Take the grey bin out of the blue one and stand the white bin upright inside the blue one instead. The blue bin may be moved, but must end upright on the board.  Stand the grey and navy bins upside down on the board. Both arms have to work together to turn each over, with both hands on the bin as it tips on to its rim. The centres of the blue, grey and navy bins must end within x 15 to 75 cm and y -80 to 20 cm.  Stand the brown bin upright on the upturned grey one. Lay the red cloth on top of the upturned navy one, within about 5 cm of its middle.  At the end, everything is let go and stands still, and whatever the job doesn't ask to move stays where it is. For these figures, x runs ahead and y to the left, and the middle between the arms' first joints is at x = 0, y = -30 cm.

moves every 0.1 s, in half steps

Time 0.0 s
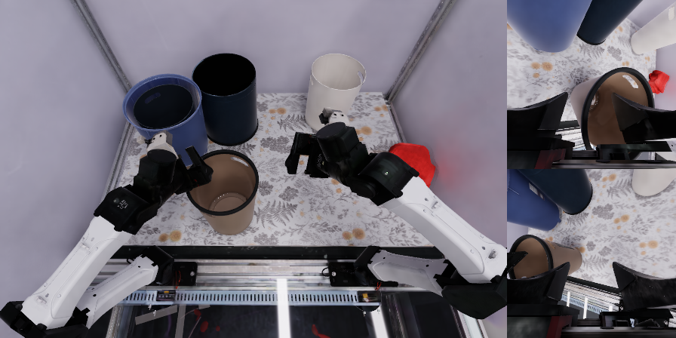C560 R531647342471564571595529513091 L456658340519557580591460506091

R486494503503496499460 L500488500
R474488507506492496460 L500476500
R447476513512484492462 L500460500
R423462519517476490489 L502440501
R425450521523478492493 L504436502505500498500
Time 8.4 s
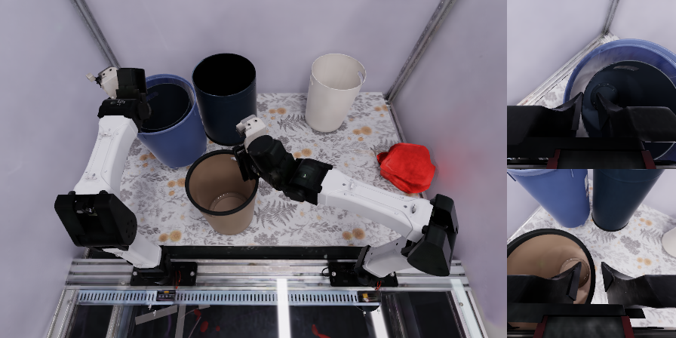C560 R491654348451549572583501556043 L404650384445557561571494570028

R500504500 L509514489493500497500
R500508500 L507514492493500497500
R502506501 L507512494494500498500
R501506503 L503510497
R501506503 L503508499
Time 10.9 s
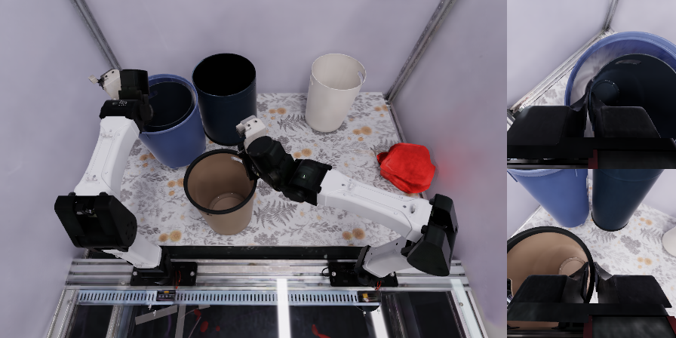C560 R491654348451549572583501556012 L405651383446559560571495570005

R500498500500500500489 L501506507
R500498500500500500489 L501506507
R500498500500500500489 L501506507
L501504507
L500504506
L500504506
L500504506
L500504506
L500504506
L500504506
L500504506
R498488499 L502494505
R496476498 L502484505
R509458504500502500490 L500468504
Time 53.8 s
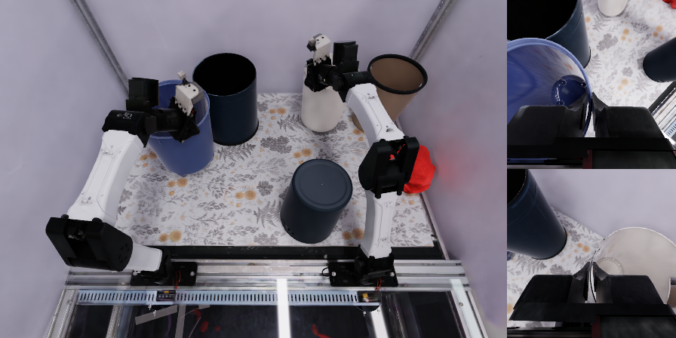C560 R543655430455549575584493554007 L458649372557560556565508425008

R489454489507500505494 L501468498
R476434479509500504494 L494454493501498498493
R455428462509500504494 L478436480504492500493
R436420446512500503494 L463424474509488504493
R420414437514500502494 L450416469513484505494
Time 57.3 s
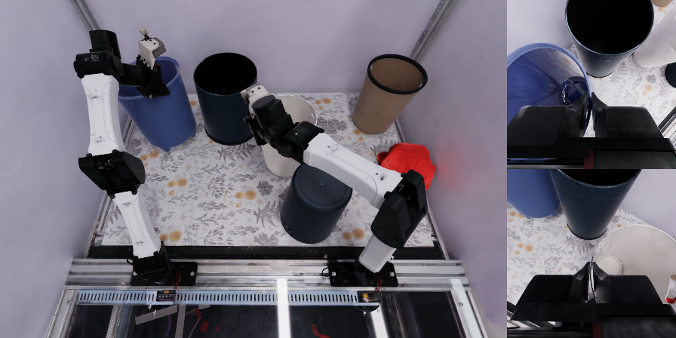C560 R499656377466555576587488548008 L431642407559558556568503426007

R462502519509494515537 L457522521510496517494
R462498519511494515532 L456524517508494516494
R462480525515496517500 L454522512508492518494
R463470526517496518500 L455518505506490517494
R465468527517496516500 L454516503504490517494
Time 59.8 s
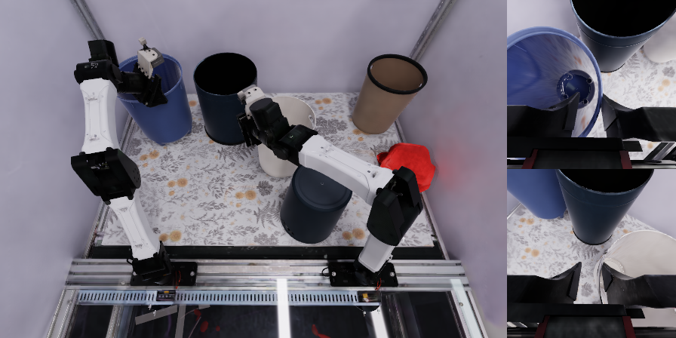C560 R494658379460550577586492550042 L425649408554561558567511426042

R502490501
R502492501 L504504502
R503494499 L504506502
R503496499 L504506502
L504506502
L502506501
L502506501
L502506501
L502506501
L502504501
L502504501
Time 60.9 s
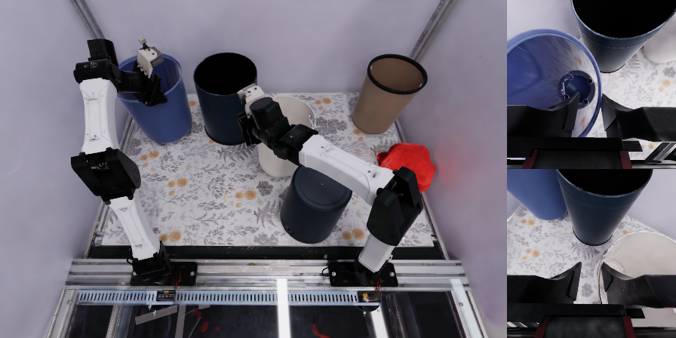C560 R494657379460550577586492550042 L424648408554560559566512426042

L502504501
L503506499
L503508499
L503508499
L502508501
R503486499 L502492501502500494500
R503474499 L502476501506500491500
R502456501 L502446501513502484500
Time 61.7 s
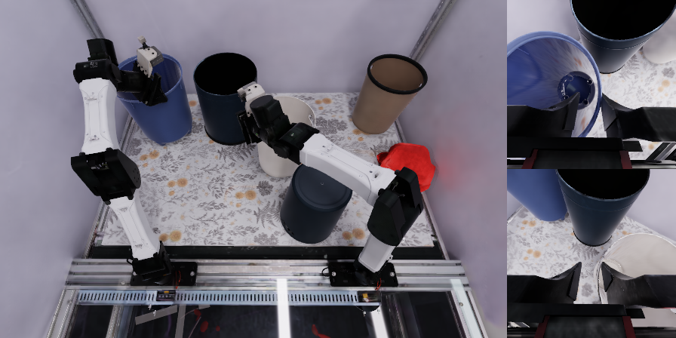C560 R494654379459549577586493550042 L425647408556559559566512426042

R503446499 L502416501521500480500
R503436499499500497540 L509380499528500475500
R503436497496500494540 L521358496532500470500
R517450496492500493538 L551368486527502476500
R531472498489502489511 L574388476520504482500
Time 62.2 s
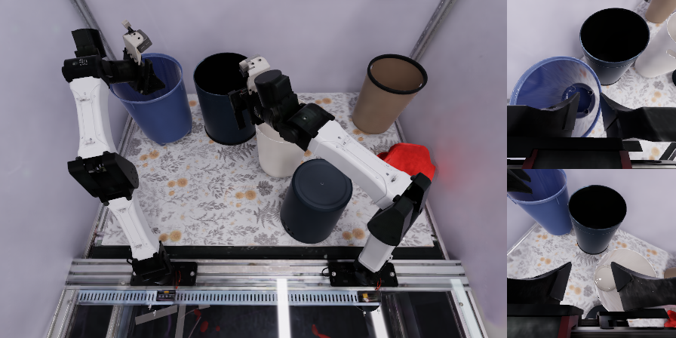C560 R494633379457542580587495550084 L426634409562545564567512427042

R541504499483502484507 L592406466513504488500
R534530501481500484500 L578428467507504492500
R552530504482502486500 L578450467502504494500
R566534503483502489500 L570470470
R584530500480502490500 L577476469496498498500
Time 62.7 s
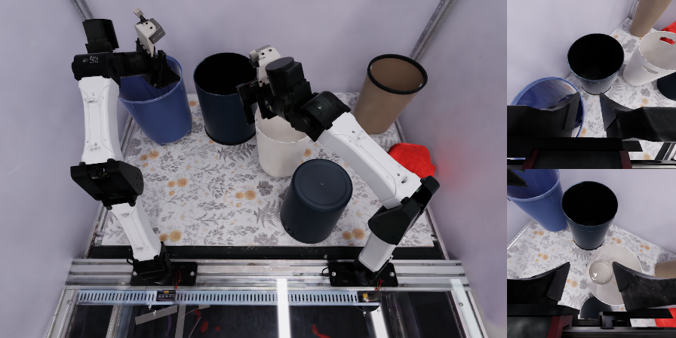C560 R503629379460548578587494548090 L443625405568539562563511424042

R573520495485500494500 L560476470
R574516489487500495500 L566468471501496503500
R572524488487498495500 L562474469501494503500
R580538489483498493500 L571482468498494504500
R563540493483498493500 L554486472499492502500
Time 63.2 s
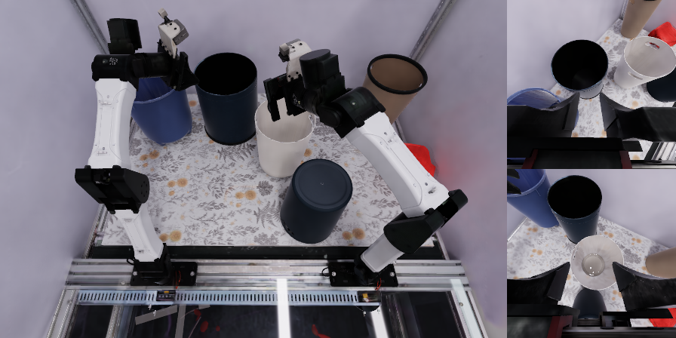C560 R518625377462550578588495547090 L456623401570541559561510421042

R569542496483500493500 L559482472501494503500
R568540491483500495500 L556484473501492503500
R578546489483500495500 L566482471501492503500
R566542492484500496500 L553482476501492503500
R568540491486500497500 L557484471502492501500
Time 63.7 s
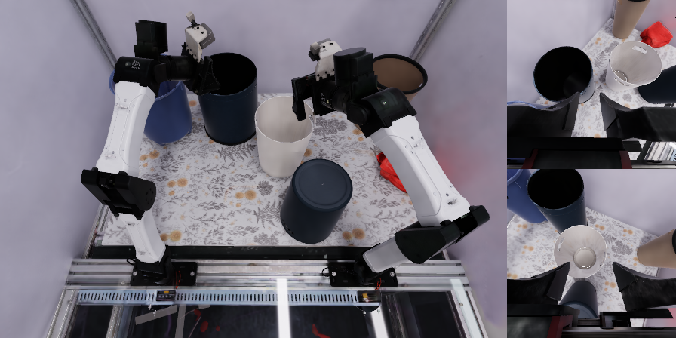C560 R536626377467553578591496542090 L473624396571544555557509418042

R567540490486498497500 L554484472502490501500
R575546490484498498500 L564486470502490501500
R563544493484498498500 L551480475504492500500
R563542493486498498500 L556482473504492500500
R562544491486498498500 L552486474504490500500
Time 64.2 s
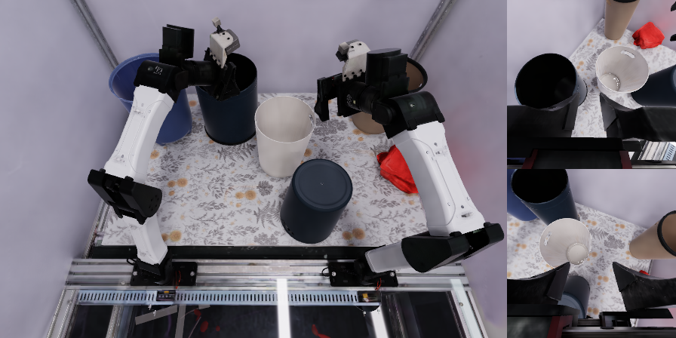C560 R549626375469554578592497539090 L486625391572545552555509417042

R574550487484498498500 L561486471504490500500
R562546491486498498500 L547484476504490500500
R558544489485498500500 L554482474505492498500
R558544489487496501500 L553484476505490498500
R567548488484496502500 L563488474505490498500
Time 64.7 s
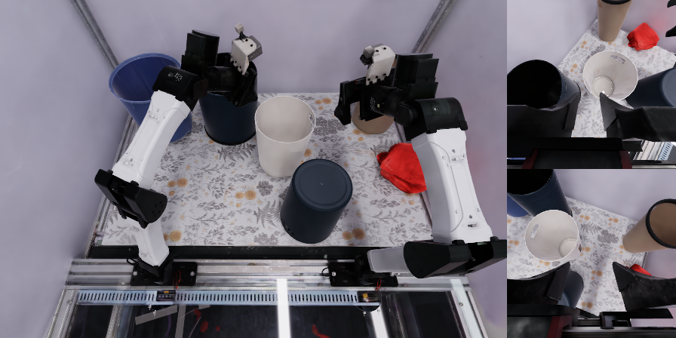C560 R563627373471556578593497537090 L499626386572547551554509416042

R556546490484498502500 L548490478503490497500
R542544491486496503500 L554496479503490497500
R532544491486494503500 L552500482503488497500
R538546492488494504500 L564504481503488497500
R533542494488496504500 L551504486503488497500
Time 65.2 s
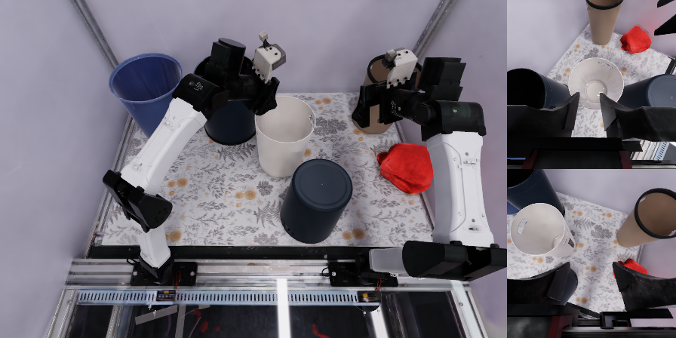C560 R575629371474557578594498534090 L512626379573546550552509415042

R523542496488496504500 L557508487503490497500
R512538496488494504500 L558518491501488498500
R510538496489494506500 L569526489500488500500
R510538497489496506500 L554526496500488500500
R505538498489496506500 L560528490500490500500
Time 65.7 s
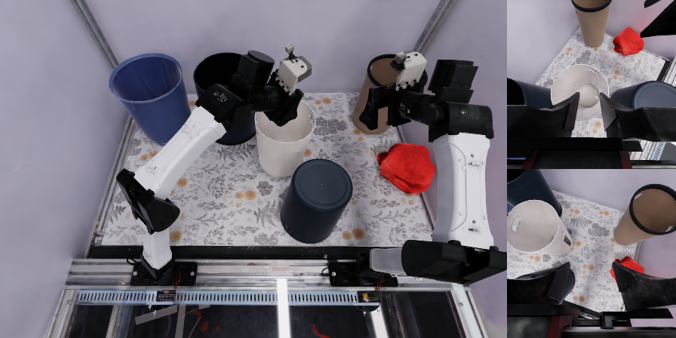C560 R580629370474557578594498533090 L526629373574547549550510414042

R497536501488496504500 L553522491501488498500
R495536502488496504500 L555520492503488499500
R495536502488496504500 L546520497501488498500
R495534502490496504500 L537526500500490500500
R495534502490496504500 L524520505500488500500
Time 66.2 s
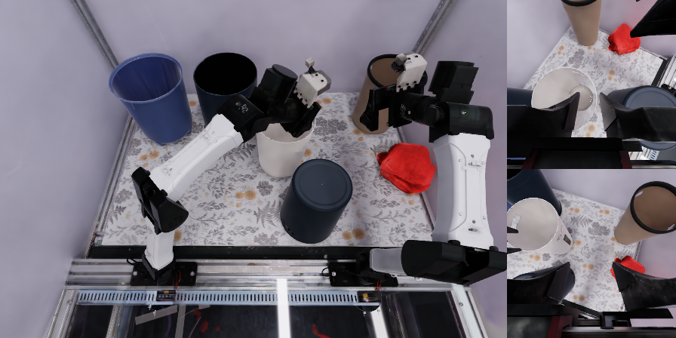C560 R580630370474558577594498533090 L536635368573549547549509413042

R497528503491498505500 L516514509502488501500
R500518506494498504500 L514514508502488501500
R501510507 L515516506499490502500
R501508507 L512512507500490500500
R503504503 L507508509500490500500
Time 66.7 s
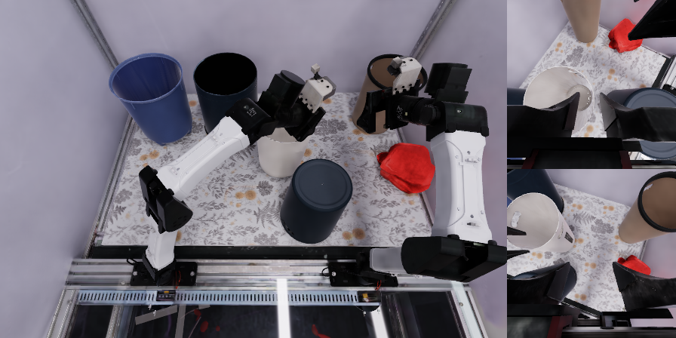C560 R579634370471560574594502535090 L539640367571552547550509414042

L500506511500490500500
R503496499 L498506510499490502500
L496508509499490502500
L496506509499492502500
L495502507501492503500
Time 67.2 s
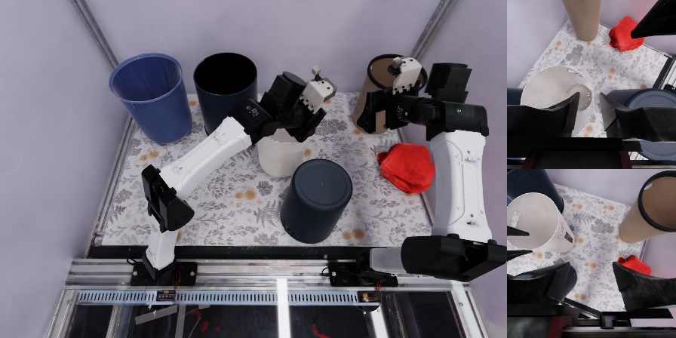C560 R579634370471561574594502535090 L539642368571553546550509414042

L495500507502492501500
L495500507502490501500
L495500507502490501500
L496498505502492501500
R500496500 L497500503
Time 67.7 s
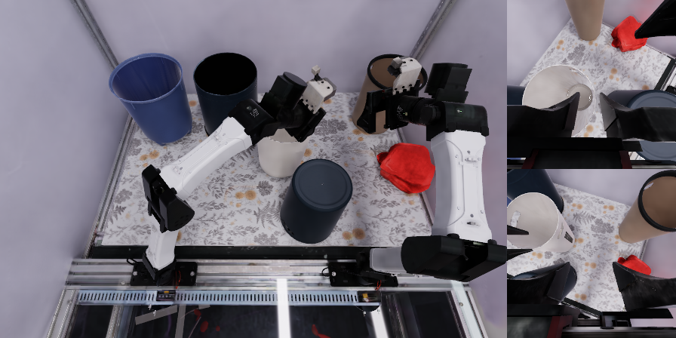C560 R579634370471561574594502535090 L539642369569553549552510415042

hold
hold
hold
hold
hold
hold
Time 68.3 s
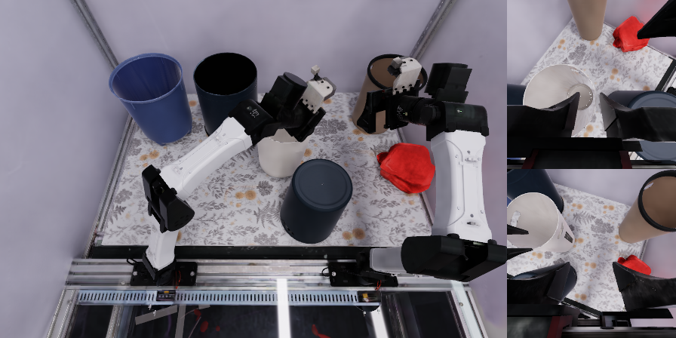C560 R579634370471561574594502535090 L538642369568553550554510416042

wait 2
L503494499
L502492501
L502492501
L500492500
L500492500
L499492502
L500494500
L500494500
L500494500
L500494500
L503506499497500501500
L505516498496500505500
L508532497493500508500
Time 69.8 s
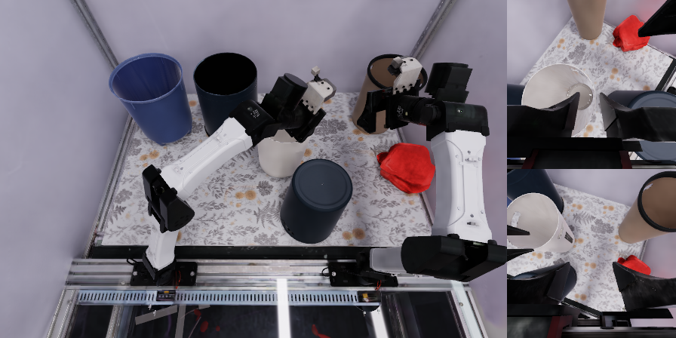C560 R579634370471560574594502535090 L539642369568554550553510416042

L509544495491500511500
L509556495490500513500
L505562498488500514500
L501560498488498513500
L497558501490498513500
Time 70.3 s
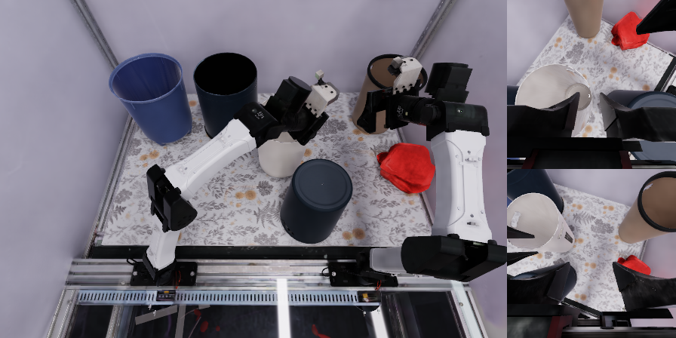C560 R579634370471560574594502535090 L540645368568555548552510415042

L496560500491498511500
L496564500491498511500
L496566498491498511500
L500550500493498506500
L502534501
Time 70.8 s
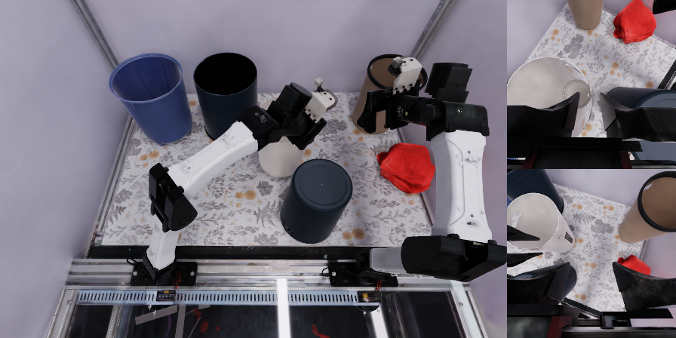C560 R579634370471560574594502535090 L540652368565559547552509415042

L502526501
L500518500
L500512500
L498512499
L498514499
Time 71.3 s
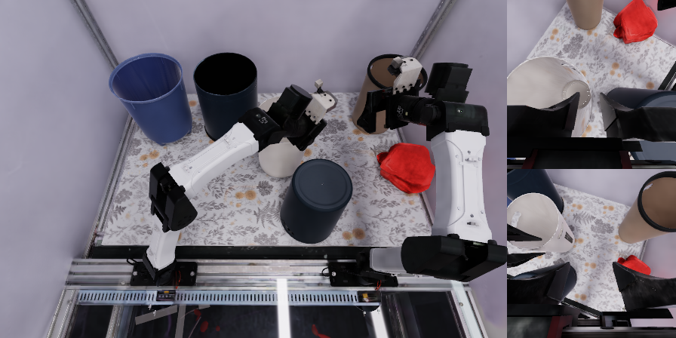C560 R579634370471560574594502535090 L540653368566559547553509415042

L498514499
L498512499
L498506499
L500504500
hold
hold
